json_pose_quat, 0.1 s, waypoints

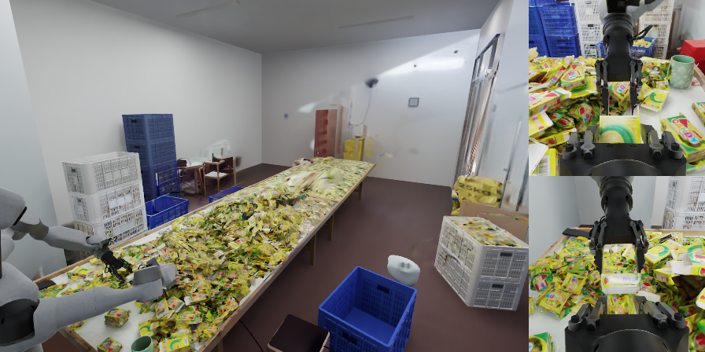R 530 124 140, -8 90 -42, 100 9 0, 35. L 527 158 151, 8 -88 -46, -100 -9 -1, 55. Camera -165 -1129 1059, 83 50 -26, 52 -86 0
{"right": {"position": [0.530, 0.124, 0.140], "rotation": [0.396, -0.569, -0.622, -0.364], "gripper": 0.035}, "left": {"position": [0.527, 0.158, 0.151], "rotation": [0.348, 0.629, -0.579, 0.385], "gripper": 0.055}}

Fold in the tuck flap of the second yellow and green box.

{"right": {"position": [0.530, 0.127, 0.151], "rotation": [0.396, -0.569, -0.622, -0.363], "gripper": 0.034}, "left": {"position": [0.527, 0.157, 0.152], "rotation": [0.350, 0.627, -0.581, 0.383], "gripper": 0.013}}
